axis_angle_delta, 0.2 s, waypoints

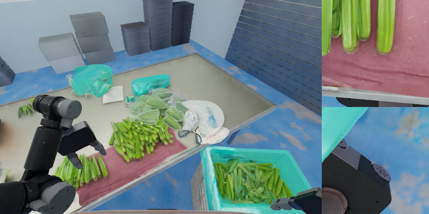R 143 -562 66, 0 0 -100, -79 -61 0, 106. L 384 376 137, 0 0 -100, 53 -85 -1, 106. Base. Head 0 47. Camera 77 2 864, 69 1 -73, 1 -100 -1

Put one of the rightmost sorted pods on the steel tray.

right position: 0.0 0.1 -0.1; rotation: -0.72 0.14 -0.68 0.5; gripper: 10.6
left position: 0.0 0.0 0.0; rotation: 0.19 0.98 -0.07 0.4
base: 0.0 0.0 -0.5
